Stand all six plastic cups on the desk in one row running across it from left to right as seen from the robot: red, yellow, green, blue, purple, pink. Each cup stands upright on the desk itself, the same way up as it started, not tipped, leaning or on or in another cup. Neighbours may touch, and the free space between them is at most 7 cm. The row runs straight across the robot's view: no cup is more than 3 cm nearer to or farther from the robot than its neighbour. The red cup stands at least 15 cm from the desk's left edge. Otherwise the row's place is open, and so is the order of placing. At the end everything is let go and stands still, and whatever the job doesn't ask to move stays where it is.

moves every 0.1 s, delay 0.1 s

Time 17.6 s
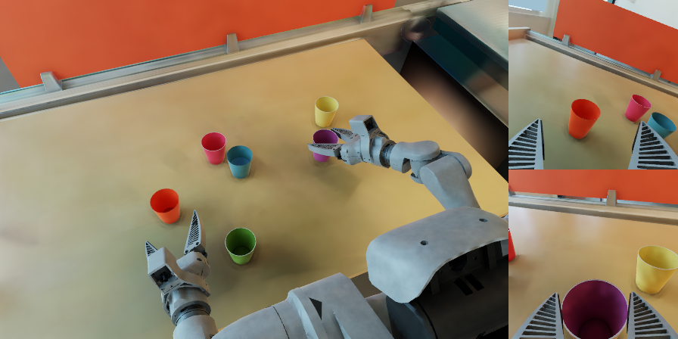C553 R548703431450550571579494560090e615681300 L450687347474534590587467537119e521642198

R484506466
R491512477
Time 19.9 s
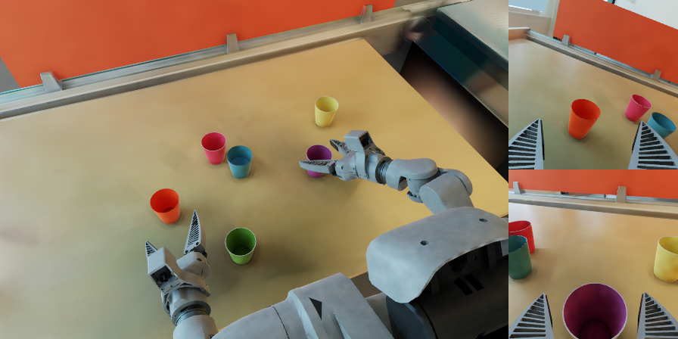C553 R543705420449551569579496561118e616680291 L450687347474534590587467537119e521642198

R511468529
R517474544
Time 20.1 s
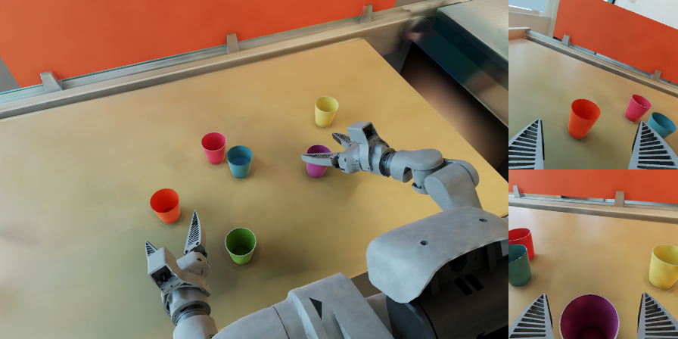C553 R544699423449551569579496561118e615681297 L450687347474534590587467537119e521642198

R524486554
R525494557501501499500
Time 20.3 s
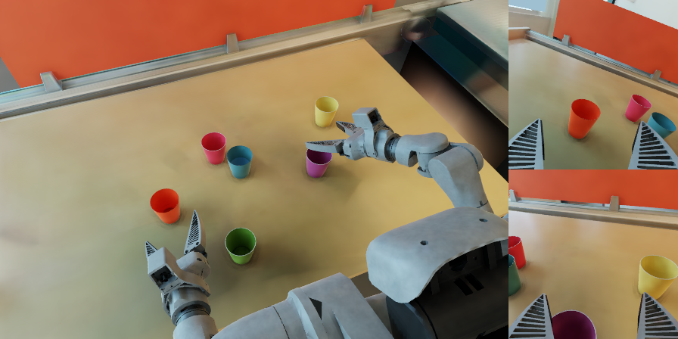C553 R548695432448551569579496561118e616680307 L450687347474534590587467537119e521642198

R525498558
R524498557e515484541
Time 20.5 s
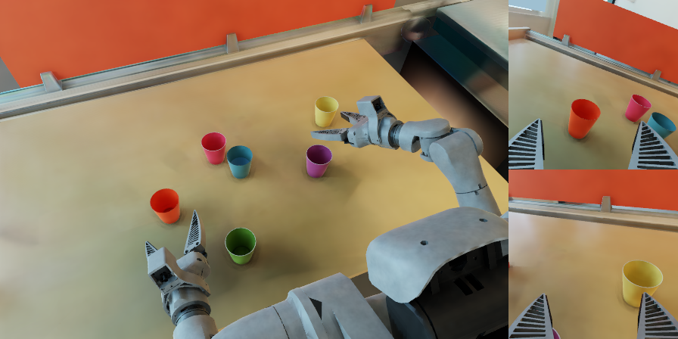C553 R553696442449551569579496561118e618679315 L450687347474534590587467537119e521642198

R522499550e514484535
R520499543
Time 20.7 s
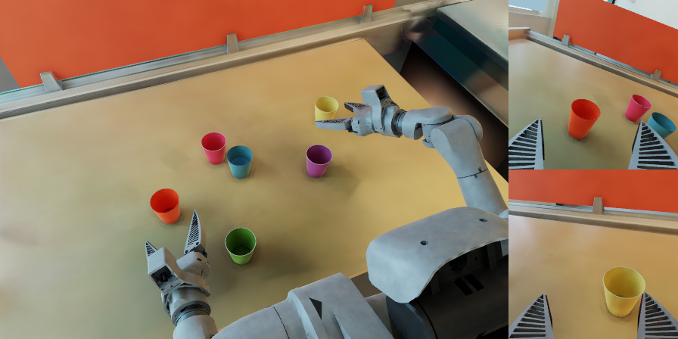C553 R558696453449551570579496561118e620676323 L450687347474534590587467537119e521642198

R513499531
R510498524
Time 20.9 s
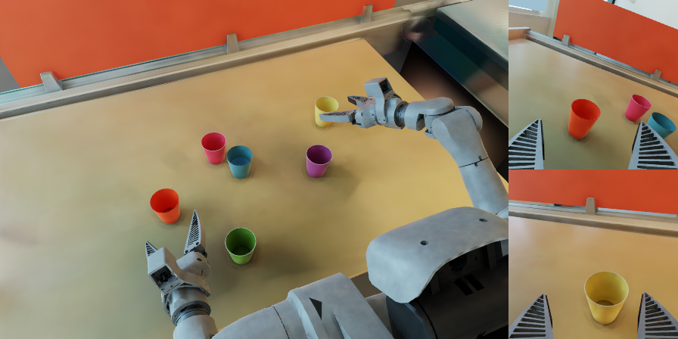C553 R561697460449551570579496561118e622674328 L450687347474534590587467537119e521642198

R505499513
R501498506
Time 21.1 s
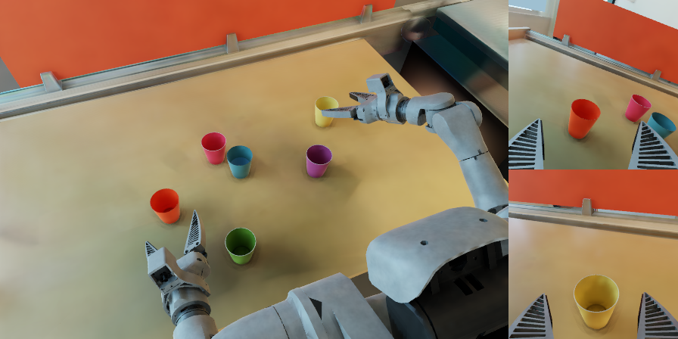C553 R563697464449550570579496561118e622672330 L450687347474534590587467537119e521642198

R499499502
hold
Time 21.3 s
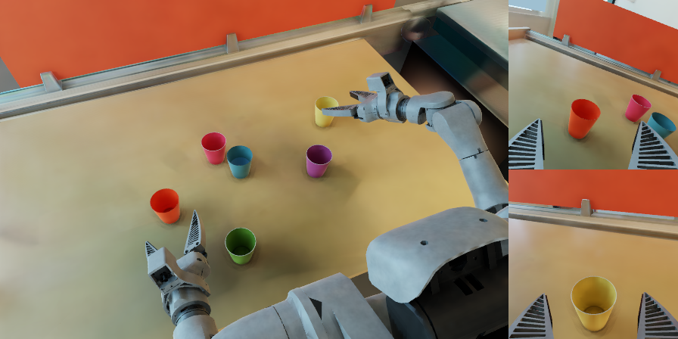C553 R563696465449550570579496561118e622672331 L450687347474534590587467537119e521642198

hold
hold
hold
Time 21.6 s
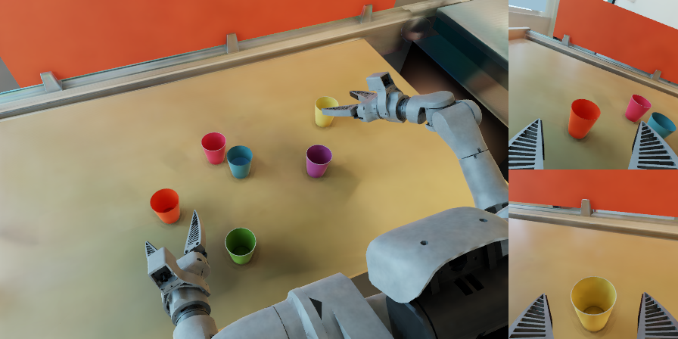C553 R563696465449550570579495561118e622672331 L450687347474534590587467537119e521642198

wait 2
R497504503
R494509507
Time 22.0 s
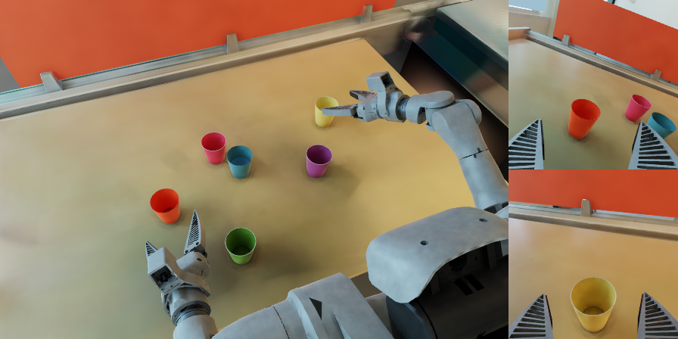C553 R563697465449550570579495561118e622672331 L450687347474534590587467537119e521642198

R490515513
R487520518
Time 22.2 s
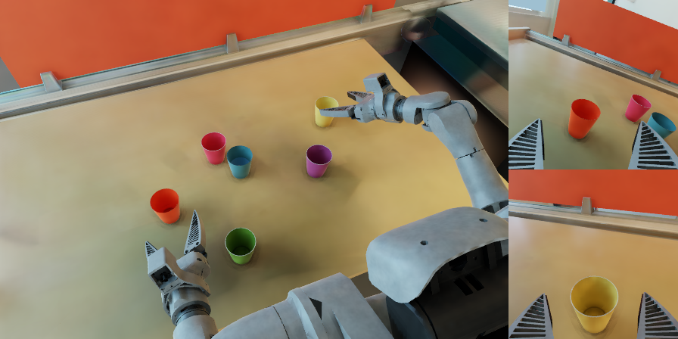C553 R561699467449551570579495561118e621672332 L450687347474534590587467537119e521642198

R488518518
R489515517
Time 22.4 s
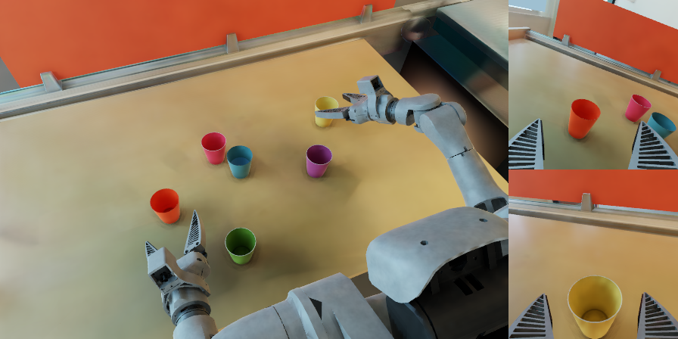C553 R559704470449551570579495561118e618672334 L450687347474534590587467537119e521642198

R492510513
R494507510
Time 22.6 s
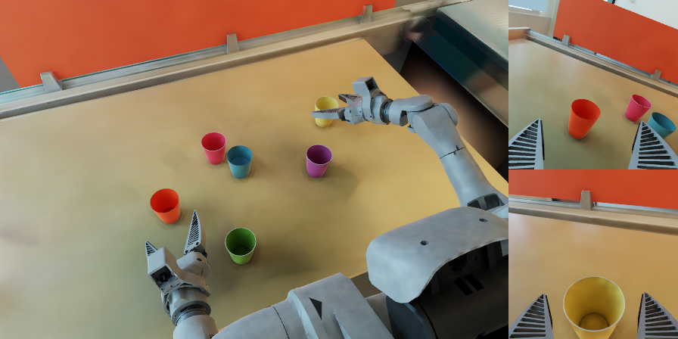C553 R557707473449551570579495561118e616672335 L450687347474534590587467537119e521642198

R497503506
R499500502
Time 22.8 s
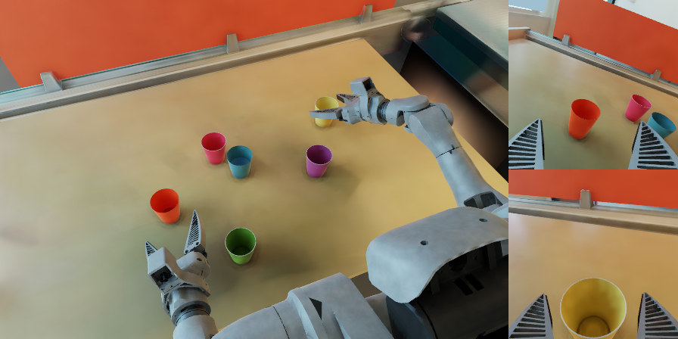C553 R556708474449551570579495561118e615672336 L450687347474534590587467537119e521642198

hold
hold
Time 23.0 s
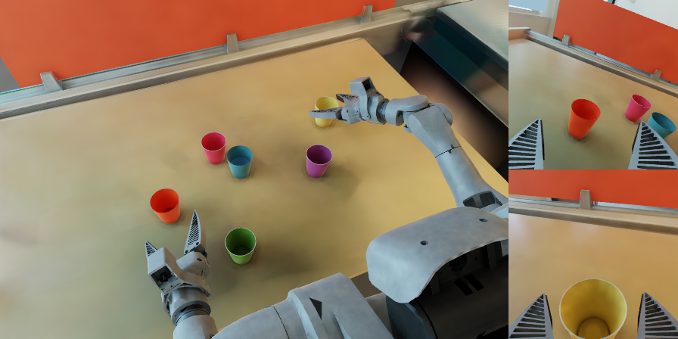C553 R556708474449550570579495561118e615672337 L450687347474534590587467537119e521642198

hold
R500500500500501500460
R500500500500501501460
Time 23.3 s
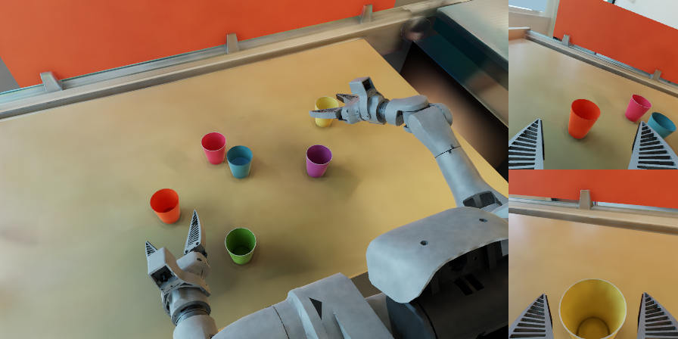C553 R556708475449550570579495561109e614672337 L450687347474534590587467537119e521642198

R500500500499500501460
R501500500499500500460
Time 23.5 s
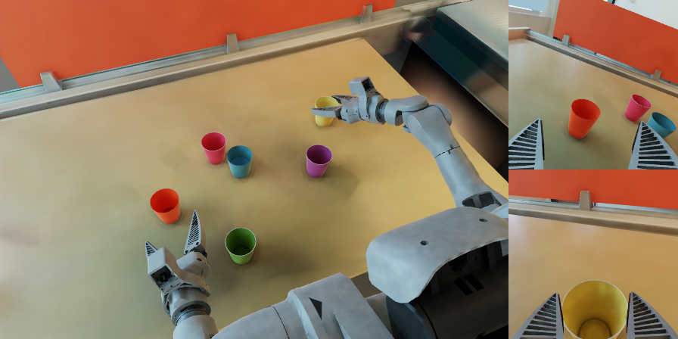C553 R555708475449550570579495561088e614672337 L450687347474534590587467537119e521642198

R501500500500500500460
R501500500500500500460
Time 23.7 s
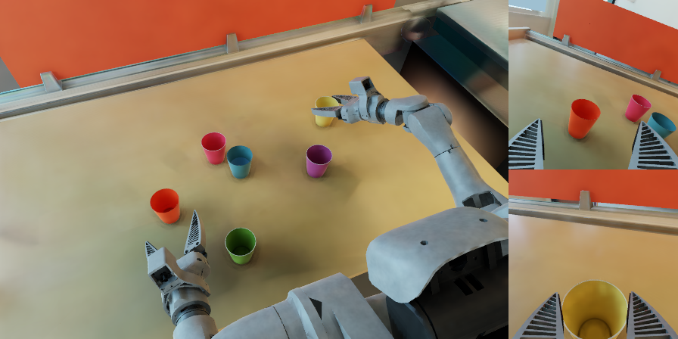C553 R555708475449550570579495561088e614672337 L450687347474534590587467537119e521642198

R501492500
R500484499
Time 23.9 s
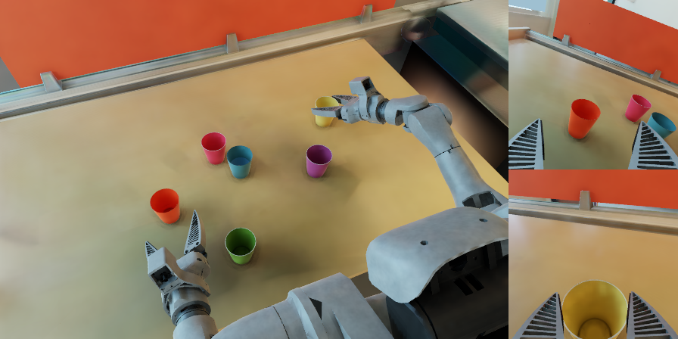C553 R555708475449550570579495561088e614672337 L450687347474534590587467537119e521642198

R497468498
R494455497
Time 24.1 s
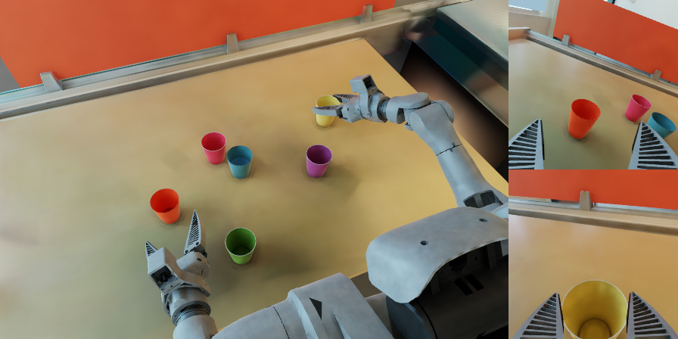C553 R555705474450551570579496561088e615672337 L450687347474534590587467537119e521642198

R484447489501498500490
R474444480501496500490
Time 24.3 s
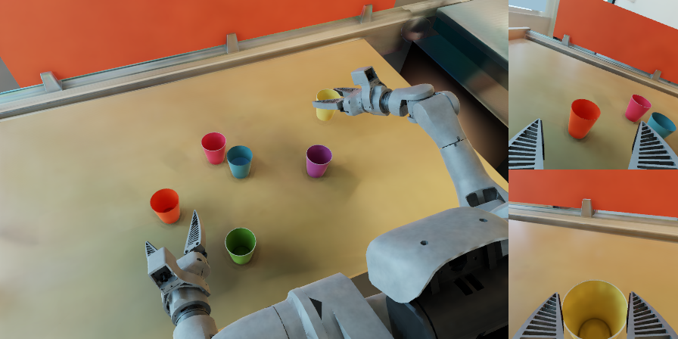C553 R554696472449551569579496561088e615670339 L450687347474534590587467537119e521642198

R463454470501495500490
R457465464501495500490
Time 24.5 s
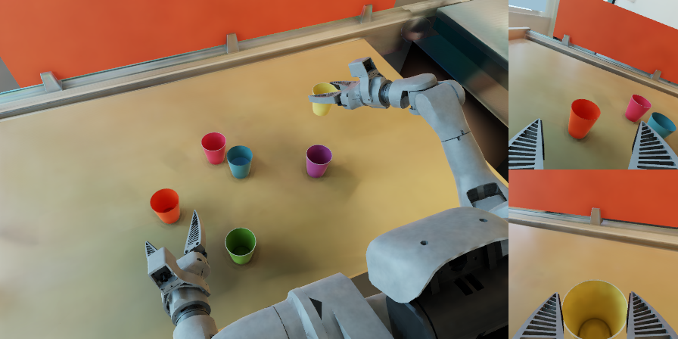C553 R548686467447551568577495563088e614670341 L450687347474534590587467537119e521642198

R450479458500494501490
R446488455500493501490
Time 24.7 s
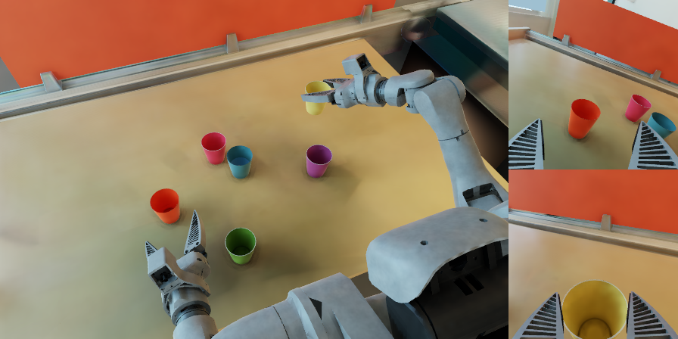C553 R540681460445551567575495566088e611670342 L450687347474534590587467537119e521642198

R446494454500493501490
R446497453500493501490
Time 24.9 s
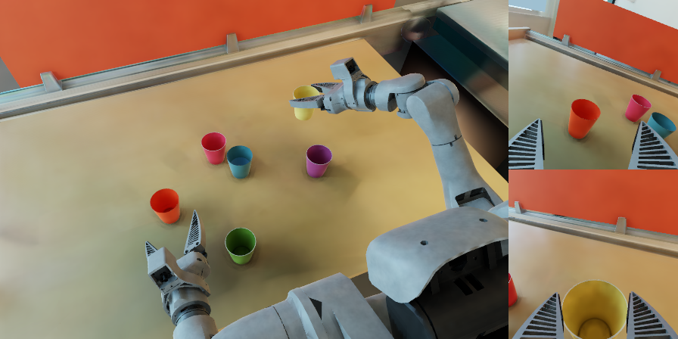C553 R530678451442551564572495569088e607672340 L450687347474534590587467537119e521642198

R446500453500493501490
R451501456500493499490
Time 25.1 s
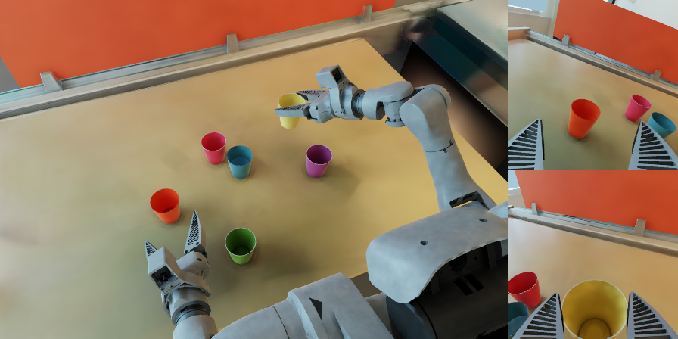C553 R518678442439550561569496572088e605673339 L450687347474534590587467537119e521642198

R452500456500493499490e498500501
R453497459501493500490
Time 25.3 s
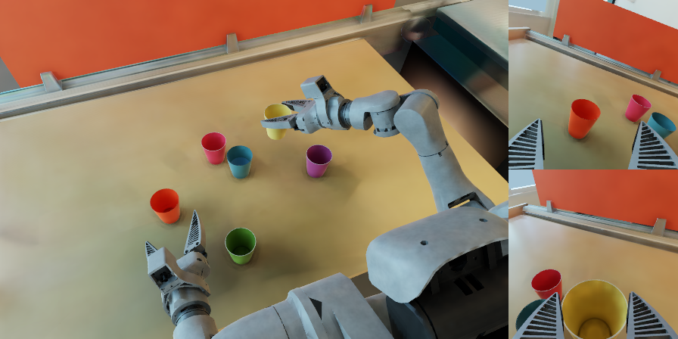C553 R508679432436551557565496576088e605674338 L450687347474534590587467537119e521642198

R451496458501493501490
R448495456501493501490
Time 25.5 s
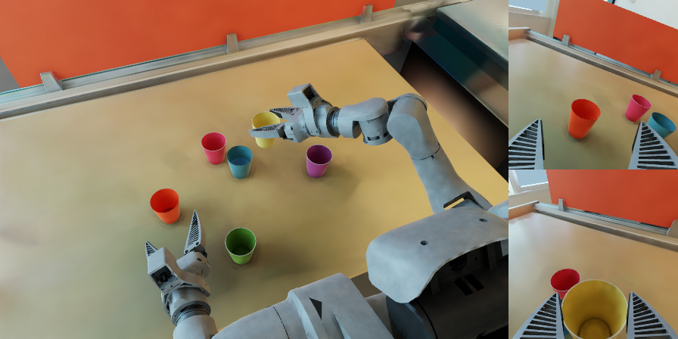C553 R499680423434551555562496579088e603674338 L450687347474534590587467537119e521642198

R448496456501493501490e480501500
R448497456501493501490e477501499
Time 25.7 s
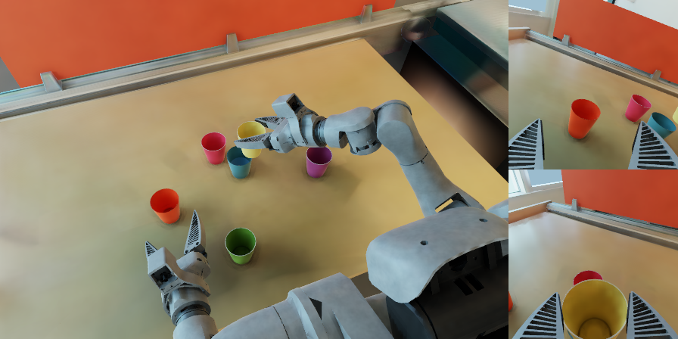C553 R489680414431551551558495582088e599675337 L450687347474534590587467537119e521642198

R450504459501494501490
R450511459500494501490
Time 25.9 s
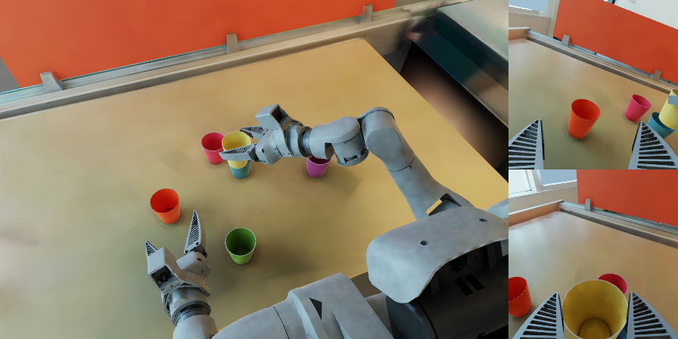C553 R479681405429551548554495584088e595675336 L450687347474534590587467537119e521642198

R457526465500496501490
R463536471500496501490e512502496
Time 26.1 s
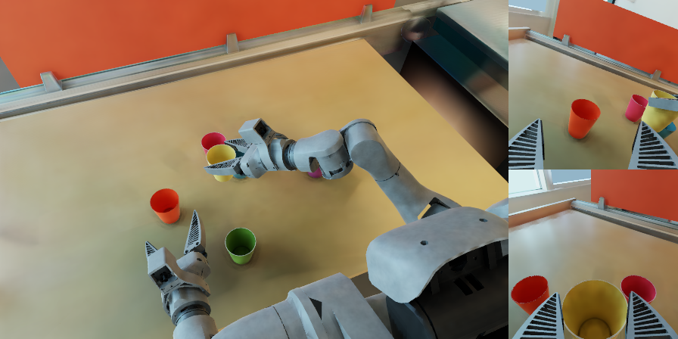C553 R469685397427551545550495586088e592676334 L450687347474534590587467537119e521642198

R476544480e521501499
R489544495
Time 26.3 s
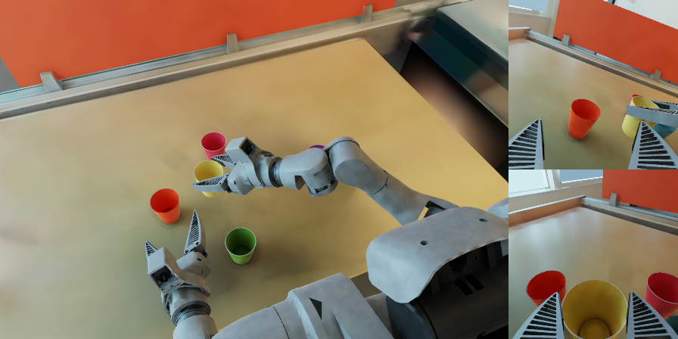C553 R462693390425551543547496588088e594677332 L450687347474534590587467537119e521642198

R495534500
R498526498
